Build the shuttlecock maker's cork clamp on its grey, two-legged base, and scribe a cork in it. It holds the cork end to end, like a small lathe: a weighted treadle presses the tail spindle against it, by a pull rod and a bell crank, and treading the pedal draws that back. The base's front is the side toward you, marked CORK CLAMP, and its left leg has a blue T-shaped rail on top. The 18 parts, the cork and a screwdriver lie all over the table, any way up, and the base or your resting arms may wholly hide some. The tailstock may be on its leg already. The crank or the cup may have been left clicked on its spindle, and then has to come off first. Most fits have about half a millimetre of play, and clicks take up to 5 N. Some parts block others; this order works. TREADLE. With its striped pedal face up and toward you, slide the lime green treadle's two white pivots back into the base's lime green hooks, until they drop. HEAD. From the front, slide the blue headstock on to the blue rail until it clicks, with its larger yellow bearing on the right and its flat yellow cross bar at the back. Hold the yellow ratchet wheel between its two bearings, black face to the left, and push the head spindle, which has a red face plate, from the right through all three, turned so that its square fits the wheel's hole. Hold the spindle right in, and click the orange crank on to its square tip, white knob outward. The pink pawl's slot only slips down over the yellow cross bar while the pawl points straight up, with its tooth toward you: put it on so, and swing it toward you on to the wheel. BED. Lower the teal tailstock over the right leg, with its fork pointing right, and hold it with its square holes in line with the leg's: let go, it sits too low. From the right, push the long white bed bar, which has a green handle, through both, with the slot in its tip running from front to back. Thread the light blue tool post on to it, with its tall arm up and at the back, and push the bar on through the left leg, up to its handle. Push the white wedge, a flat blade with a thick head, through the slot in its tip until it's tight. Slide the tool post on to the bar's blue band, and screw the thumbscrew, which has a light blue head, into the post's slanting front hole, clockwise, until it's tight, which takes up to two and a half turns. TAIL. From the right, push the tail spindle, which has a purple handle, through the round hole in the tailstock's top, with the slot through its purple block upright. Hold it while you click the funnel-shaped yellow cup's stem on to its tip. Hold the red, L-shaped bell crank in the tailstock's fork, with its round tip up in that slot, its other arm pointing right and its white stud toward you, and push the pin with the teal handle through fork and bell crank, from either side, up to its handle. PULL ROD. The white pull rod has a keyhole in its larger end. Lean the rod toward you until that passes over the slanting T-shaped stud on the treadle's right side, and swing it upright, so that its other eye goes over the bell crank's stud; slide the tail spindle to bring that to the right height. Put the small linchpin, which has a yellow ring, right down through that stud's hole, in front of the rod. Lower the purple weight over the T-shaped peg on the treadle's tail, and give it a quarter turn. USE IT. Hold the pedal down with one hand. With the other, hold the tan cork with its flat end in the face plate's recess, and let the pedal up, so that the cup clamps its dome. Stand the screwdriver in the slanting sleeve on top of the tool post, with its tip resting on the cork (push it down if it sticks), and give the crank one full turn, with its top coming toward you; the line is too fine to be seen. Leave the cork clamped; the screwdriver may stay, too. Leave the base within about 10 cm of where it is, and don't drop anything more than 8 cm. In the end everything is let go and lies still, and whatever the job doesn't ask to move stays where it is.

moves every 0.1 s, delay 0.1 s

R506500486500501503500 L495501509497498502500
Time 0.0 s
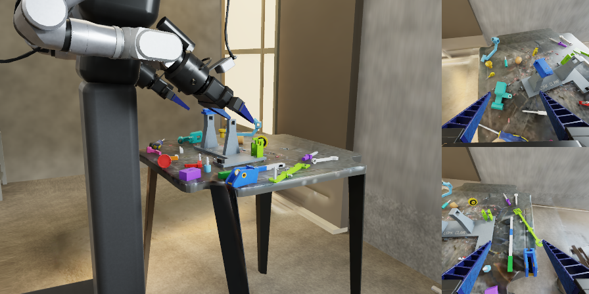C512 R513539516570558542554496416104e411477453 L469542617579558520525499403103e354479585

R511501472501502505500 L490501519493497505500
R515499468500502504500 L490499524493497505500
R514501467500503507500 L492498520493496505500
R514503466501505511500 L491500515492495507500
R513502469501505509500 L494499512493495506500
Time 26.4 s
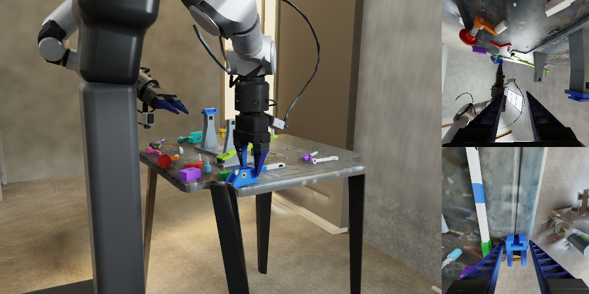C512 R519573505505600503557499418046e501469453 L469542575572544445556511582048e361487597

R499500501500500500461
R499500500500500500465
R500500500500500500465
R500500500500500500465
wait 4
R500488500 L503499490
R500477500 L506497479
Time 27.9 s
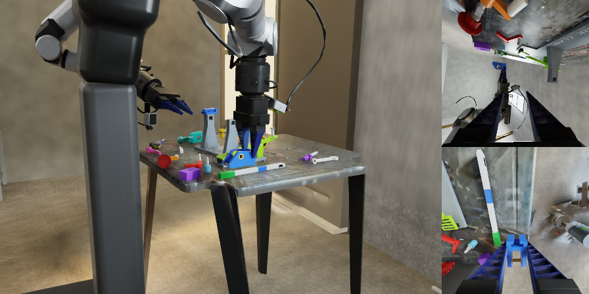C512 R517561507502600502548501412036e503463451 L474541561572544446556511582048e362488590

R495487514501510502490 L514503476
R494489516500512502490 L506500489
R489488520500516504490 L501501498
R487487525500517505490 Le499500514
R487488524499518504490e502515515 Le499500516
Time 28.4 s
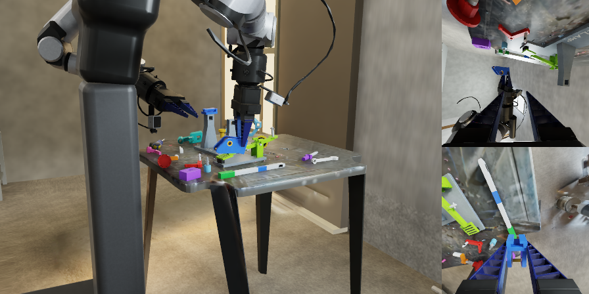C512 R511555515496600501522502403036e504466455 L478542554572543446556511582048e365491589

R487490525499518504490e501517517
R486492525499518504490
R486493524498518504490
R487493525498518504490
R488494524498518504490 Le499499512
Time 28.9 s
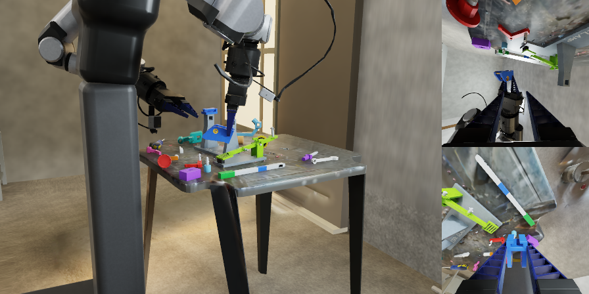C512 R504551526489599501491500400036e506472463 L478542554572543445556511582048e365491592

R489495521498516504490 Le500500512
R493497513499510503490
R495498511498509502490
R495498511498510502490e505498510
R495497511499508502490e506496509
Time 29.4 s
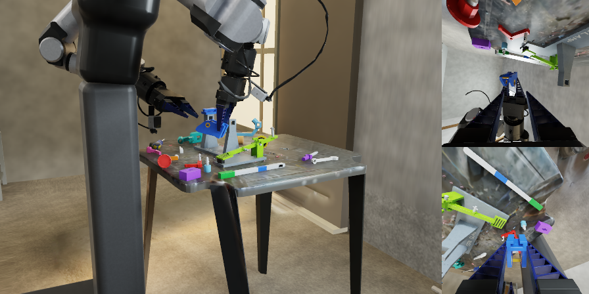C512 R498549535482598501464494407036e506476470 L478542554572544445556511582048e365491595

R497498507498507501490
R498499506499504501490
R499499505499504501490
R499499504499506501490
R498498505499507501490
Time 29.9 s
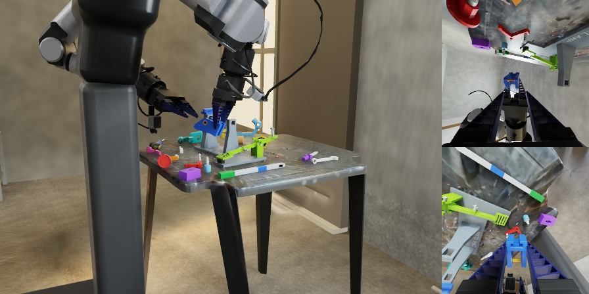C512 R497549538480598500455491411036e507476473 L478542554572544445556511582048e365491596

R497499505498507502490e504495504 Le500499506
R497499505498507502490e505495504 Le500499506
R501499504499505500490
R500499502
hold
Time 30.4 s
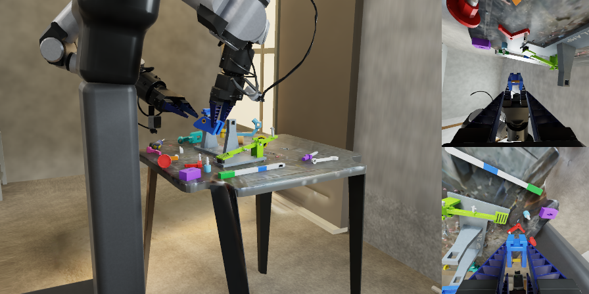C512 R495548541478597500445487417036e509475475 L478542554572544445556511582048e365491597

hold
hold
L505503497499500499500
L511506493499501499500
L512507492
L511506493
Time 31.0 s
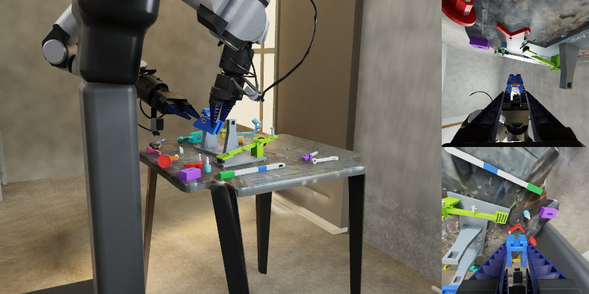C512 R495548541478597500445488417036e509475475 L481544552572542445556512582048e367493597

L507505494
L506504495e507505506
L505503495e507504508
L504503496
L504503496
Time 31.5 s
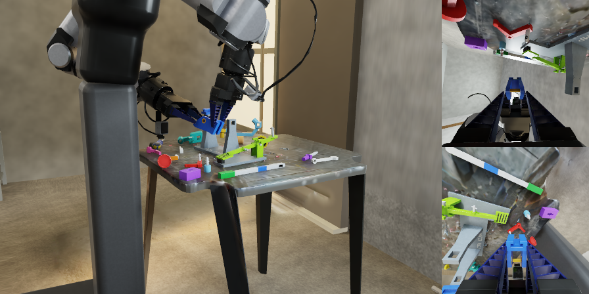C512 R495548541478598500445488417036e509475475 L484546550571542444557512582048e371496597

L503502498
L503501498
L504502498
L504501497e505503507
L502501499e503501508
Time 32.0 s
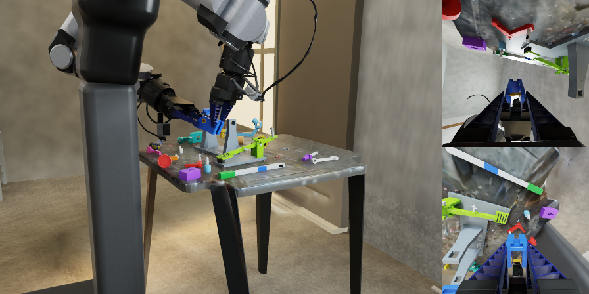C512 R495548541478598500445488417036e509475475 L486547548571542444557512582048e373497597

hold
L500500500500501499460
L500500500500501499460
L499500500500500500465
L499500499500500500465
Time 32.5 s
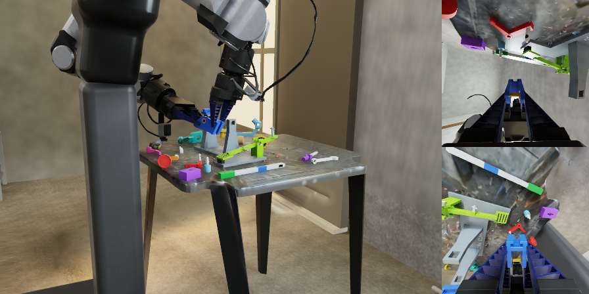C512 R495548541478598500445488418036e509475475 L486547548572542444557511581036e374497599

L499500499500500500465
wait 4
R501500500500500500514
R501500500500500500510
R500500500500500500508
L501500502
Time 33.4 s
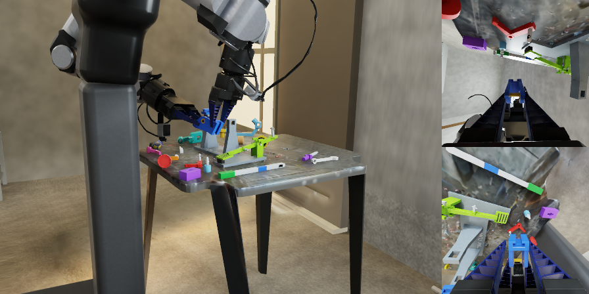C512 R495548541478598500445488417045e509475475 L486547548571542444557511581036e373497599

L501500502
L501500502
R503489500
R505478500
R507472502503498500500
R506472502505496500500
R502478505510493500500e504485486
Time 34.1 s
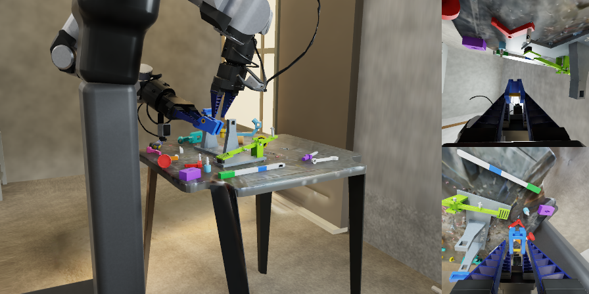C512 R497540541477597502446489416045e510472473 L486547548571542444557511581036e373497600

R497485509514490500500e500489482
R494492510514490499500 L495499514504502500490
R492496510512491499500 L488499527508504499490e492491524
R492498508510493499500 L489498529509503499490
R492499509510494499500 L489496527510504499490
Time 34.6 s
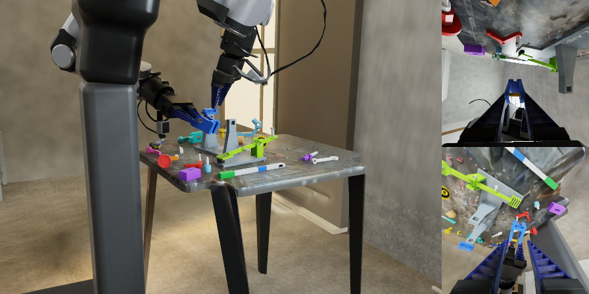C512 R495534546476595519460508409045e510468467 L484547554570545445559506580036e372495604

R491500510511493499500 L487495530511506499490
R492501509510493499500 L487496529511506499490
R490502511511493497500 L488495528512506498490
R488502514514492496500 L487494530514508499490
R489501508509494498500 L491495522510506499490
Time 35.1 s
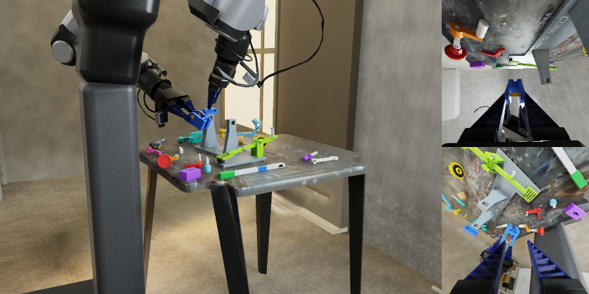C512 R491534552477590536474530408045e505471462 L477545570565555448568488572036e368488617

R490503509509494498500 L492493520511506499490
R488504515514491496500 L489493525514509500490
R483506515516491495500 L489491529516511499490
R483506516516491495500 L490490527515511499490
R481506516515491495500 L491490524515511499490e502484519
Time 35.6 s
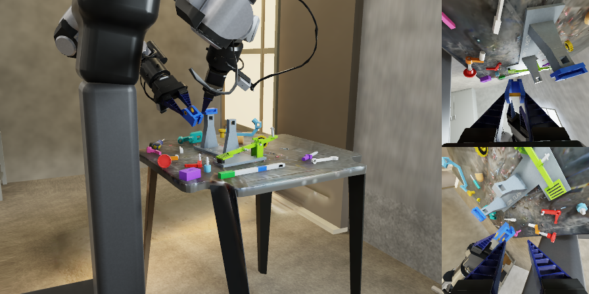C512 R485536559477581554491553416045e499476457 L471542584558567453578472556036e367480628

R483507516515492494500e479517494 L492491523515512500490e504485518
R483508515515492493500e477517494 L493491522515513500490
R484508515515494493500 L494490521515513500490
R484508515515494492500 L494490518514513501490
R484509514515494492500 L496491517513513501490
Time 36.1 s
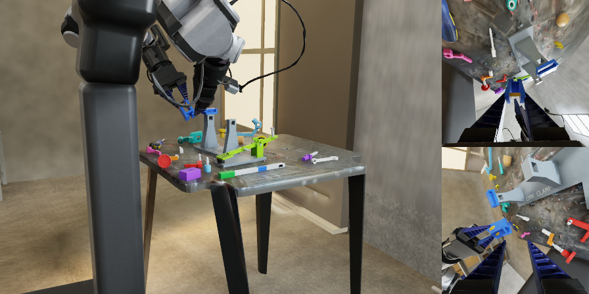C512 R477539569478566572513575435045e489483454 L467538595548579461588461528036e371471639

R485509514514495492500 L497491516513514501490
R485509513514495491500 L496491515513514501490
R485508513515495490500 L498491514512515501490
R486509511514496491500 L498491512512515502490
R489508508514497490500 L499492511512515503490
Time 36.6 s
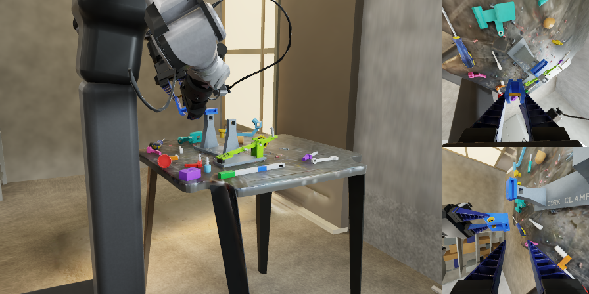C512 R470542577480547586534586461045e483487454 L465534604537588470592460495036e379463649

R492506506512498491500 L500492509511515503490
R496507502506499494500 L501495505506509501490
R499504501 L501495503506509502490
Re492504499 L500495504509513504490
Re494503499 L504493505510516503490
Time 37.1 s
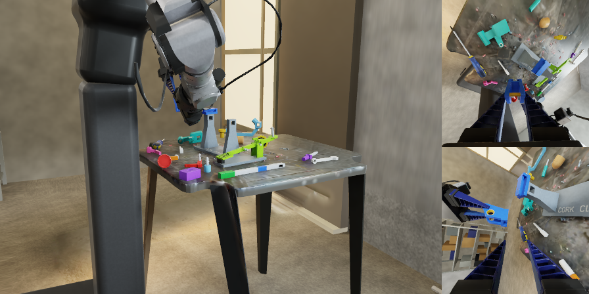C512 R467544579482536591545586474045e483488455 L465531607527593477590467472036e388460655

L504494503509516504490
L507494500509516505490
L509495497509517505490
L512496493508517505490
L514497491507516505490
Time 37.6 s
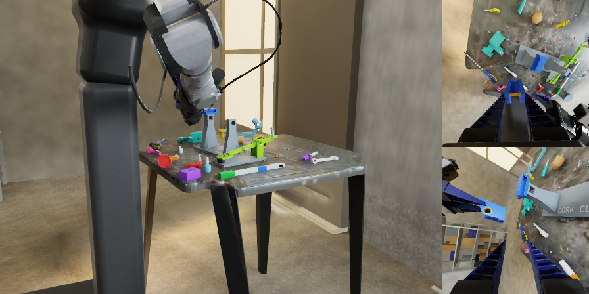C512 R468544579483536592544586474045e482489455 L468528608513598488577483439036e409463657

L519498485507516506490
L521500481507516506490e561498487
L514500487504510503490e539488494
L511501492503506502490
L511503490502505503490
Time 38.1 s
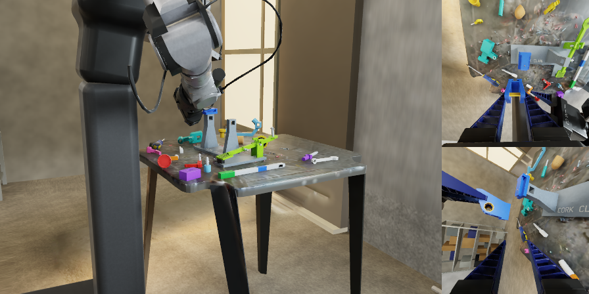C512 R468544579483536592544586474045e481489455 L475527601504600496562495422036e432465653

L512503489502504502490e525491492
L510503492502503502490e521485496
L507502496502503501490
L506503499
L505503502
